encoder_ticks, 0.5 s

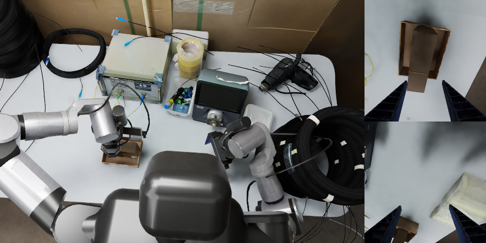R joints -20 -25 12 -122 -45 106 14, 300 -118 121, 11 28 -95, -91 -37 -21, 80. L joints -91 77 -99 -122 84 64 104, 302 251 156, 0 3 -100, -99 -14 -1, 61. Camera 9 -24 1224, 35 2 -93, 6 -100 0
1823,1766,2180,664,1535,3252,2211,80,1010,2926,924,663,2998,2779,3231,61

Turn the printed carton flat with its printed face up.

1823,1766,2180,664,1535,3252,2211,80,1019,2817,929,679,2920,2879,3213,70
